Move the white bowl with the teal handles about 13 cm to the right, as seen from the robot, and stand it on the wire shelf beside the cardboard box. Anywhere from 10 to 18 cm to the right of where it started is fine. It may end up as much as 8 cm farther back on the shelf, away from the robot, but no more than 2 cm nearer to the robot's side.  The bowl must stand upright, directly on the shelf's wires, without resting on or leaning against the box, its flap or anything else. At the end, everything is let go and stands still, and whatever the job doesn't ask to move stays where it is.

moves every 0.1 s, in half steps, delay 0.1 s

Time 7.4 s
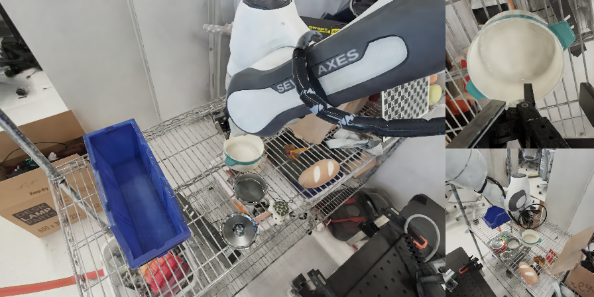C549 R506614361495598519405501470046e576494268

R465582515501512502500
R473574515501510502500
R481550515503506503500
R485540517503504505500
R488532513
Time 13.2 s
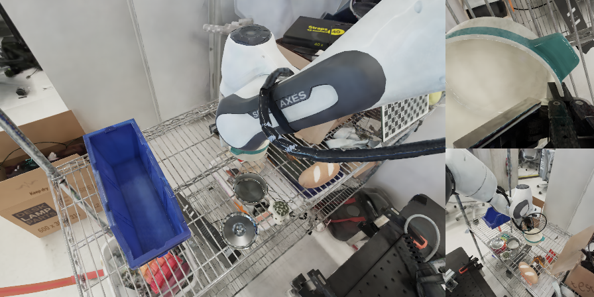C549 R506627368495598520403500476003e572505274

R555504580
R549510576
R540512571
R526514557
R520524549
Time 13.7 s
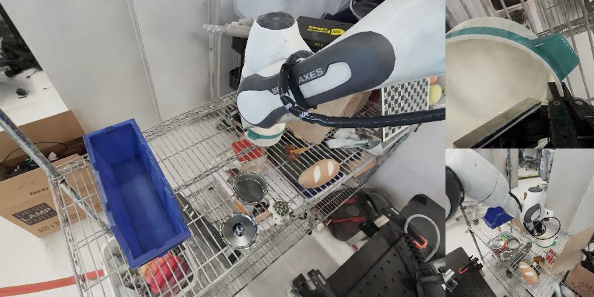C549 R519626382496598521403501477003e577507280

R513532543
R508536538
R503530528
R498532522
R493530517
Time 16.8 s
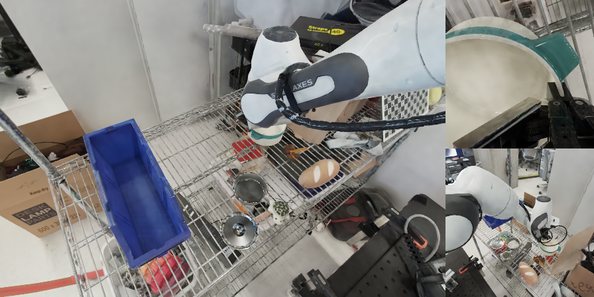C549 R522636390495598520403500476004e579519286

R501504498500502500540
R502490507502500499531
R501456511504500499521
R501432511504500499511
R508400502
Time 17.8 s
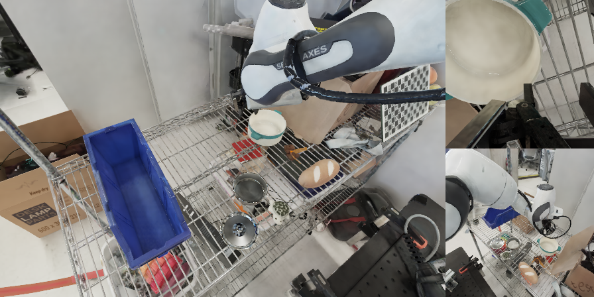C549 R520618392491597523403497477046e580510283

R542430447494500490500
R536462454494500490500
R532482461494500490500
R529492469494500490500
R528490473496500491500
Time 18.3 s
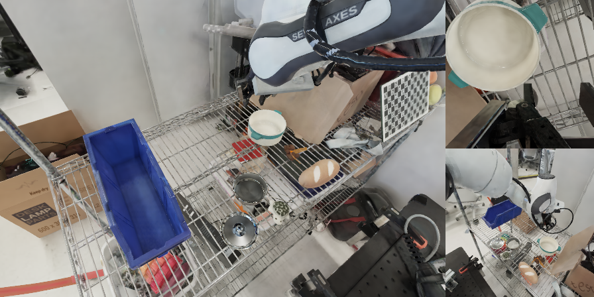C549 R522609388492597522403497477046e583500279

R525486476496500491500
R520484479498500493500
R514486485
R508492492
R507498498
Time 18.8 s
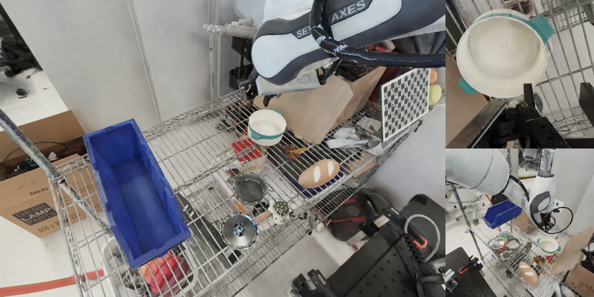C549 R524607385495598520403499477046e583497277

R502504501
R499504504
R496504505
R496502505
R496502505
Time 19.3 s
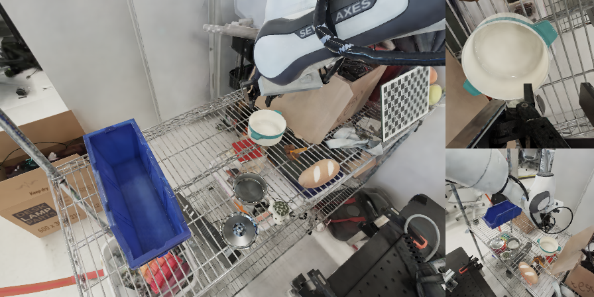C549 R526607384496598520403501476046e583496276

R496502505
R496502505
R496502505
R495502505
R495502505
R495502505
R496502505
R496502505
R496502505
R496502505
R496502505
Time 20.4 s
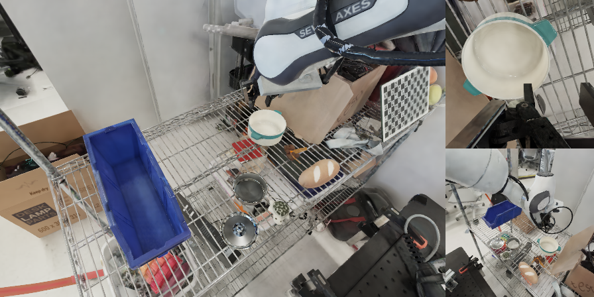C549 R525607385496598520403500477046e583496276

R497502503
R499502504
hold
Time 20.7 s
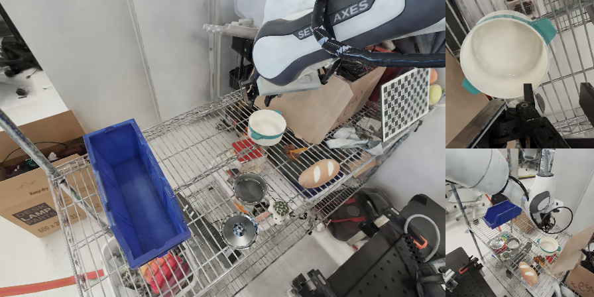C549 R525607385496598520403500477046e583497277

done
